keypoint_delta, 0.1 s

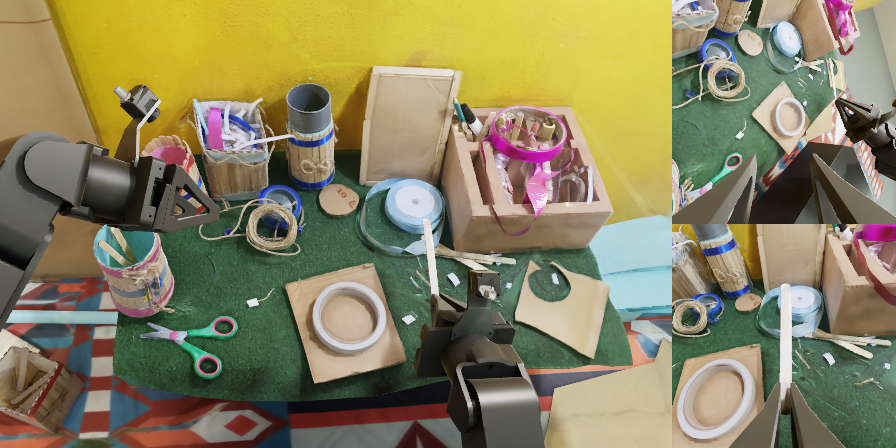R 163 637 299, -14 48 87, 99 11 10, 7. L -118 527 348, 71 67 20, 69 -61 -39, 41. Camera 738, 5 84 54, 100 -6 0

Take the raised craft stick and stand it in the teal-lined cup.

R509488496474484498459482503 L513503508517473485522491487
